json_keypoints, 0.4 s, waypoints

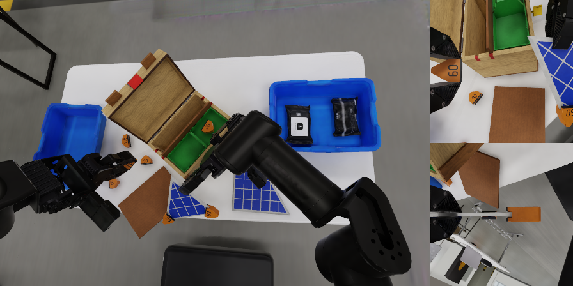R 326 5 180, -54 70 -47, -63 3 77, 5. L 385 158 234, 33 -10 -94, -66 69 -31, 32. Camera 296 -199 855, 23 18 -96, 6 -98 -17
{"right": {"points": [391.5, -78.4, 236.1, 334.0, 4.8, 170.4, 318.2, 5.5, 189.8]}, "left": {"points": [344.9, 170.5, 346.5, 368.0, 175.9, 226.0, 402.0, 140.5, 242.0]}}

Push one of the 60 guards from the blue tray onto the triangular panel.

{"right": {"points": [391.9, -79.2, 237.0, 332.9, 4.2, 173.2, 320.3, 4.7, 188.7]}, "left": {"points": [336.3, 73.7, 347.6, 375.1, 70.0, 233.6, 380.1, 51.1, 237.7]}}
